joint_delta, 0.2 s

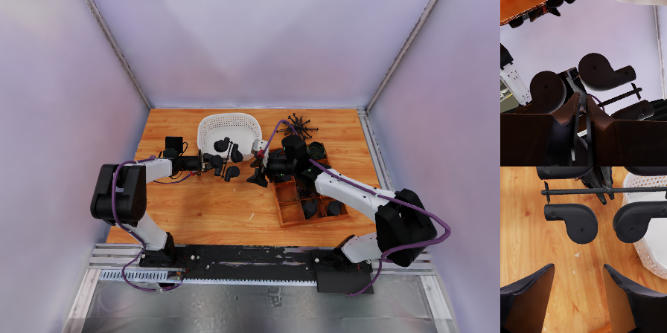R joints 37 84 50 7 -39 -21, 266 16 175, 17 92 -36, 98 -17 5, 54. L joints -2 97 46 1 67 -108, 323 124 154, 21 -93 -31, 93 9 36, 3. Camera -110 -2 853, 51 3 -86, 2 -100 -2

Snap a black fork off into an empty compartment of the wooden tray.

R504501493509511507501 L500498502480525498497
